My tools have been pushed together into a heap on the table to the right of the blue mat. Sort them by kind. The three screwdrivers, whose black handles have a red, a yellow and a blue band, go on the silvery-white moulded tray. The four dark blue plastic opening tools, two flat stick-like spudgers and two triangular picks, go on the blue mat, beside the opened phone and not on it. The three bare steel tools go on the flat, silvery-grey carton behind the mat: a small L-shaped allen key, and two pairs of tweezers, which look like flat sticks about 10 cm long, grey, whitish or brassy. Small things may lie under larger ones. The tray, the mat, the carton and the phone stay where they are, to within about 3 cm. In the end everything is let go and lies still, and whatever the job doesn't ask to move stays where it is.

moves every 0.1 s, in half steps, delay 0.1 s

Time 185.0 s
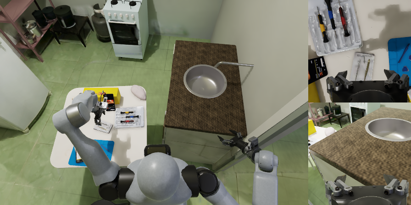C558 R607770359464558573590501543090e614739219 L406793392502600500486501401089e419654328

hold
hold
hold
hold
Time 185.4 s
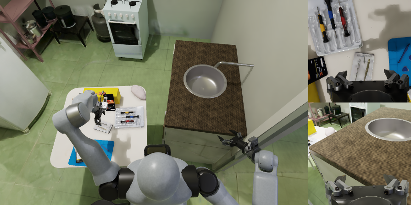C558 R607770359464558573590501543090e614739219 L406793392502600500486501401089e419654328

done
